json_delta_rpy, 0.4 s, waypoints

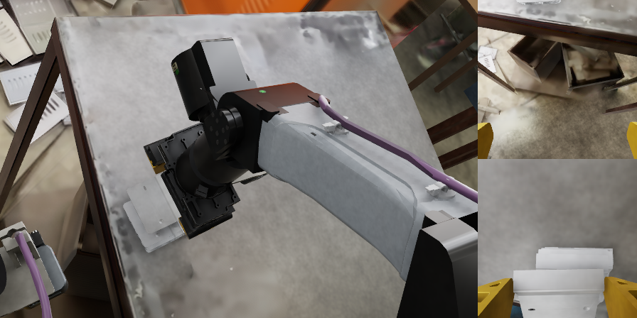R 243 -270 47, 10 -4 -99, -93 -35 -8, 60. L 130 -67 75, 21 -63 -75, -95 -32 0, 91. Camera -5 1 714, 36 -45 -82, -18 -89 41

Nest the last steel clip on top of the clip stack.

{"right": {"position": {"x": -7.1, "y": -1.6, "z": -9.5}, "rotation": {"roll": -0.8, "pitch": 2.0, "yaw": 0.0}, "grip": 0.53}, "left": {"position": {"x": 0.2, "y": -0.5, "z": 0.4}, "rotation": {"roll": -0.1, "pitch": 0.0, "yaw": 0.0}, "grip": 0.99}}
